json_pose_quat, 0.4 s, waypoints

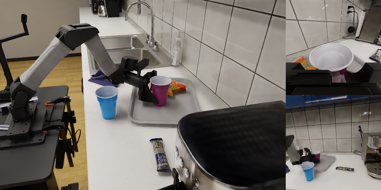R 548 30 33, 74 -66 -16, -67 -75 -1, 73. Camera 269 -740 524, 22 84 -50, 97 -26 0
{"arm": {"position": [0.548, 0.030, 0.033], "rotation": [0.228, 0.710, -0.274, 0.608], "gripper": 0.073}}

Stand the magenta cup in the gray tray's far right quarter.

{"arm": {"position": [0.554, 0.030, 0.029], "rotation": [0.216, 0.716, -0.266, 0.608]}}
